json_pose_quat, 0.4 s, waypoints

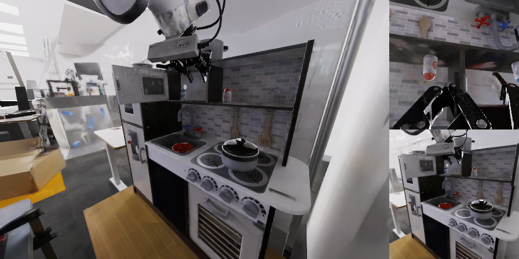R 675 -116 371, 72 17 -67, -23 97 0, 50. Camera 281 -414 324, 75 60 -29, 62 -78 -1
{"arm": {"position": [0.675, -0.116, 0.371], "rotation": [0.404, -0.108, 0.907, 0.046], "gripper": 0.050}}

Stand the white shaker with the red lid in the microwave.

{"arm": {"position": [0.733, -0.204, 0.355], "rotation": [0.493, -0.146, 0.854, 0.085]}}
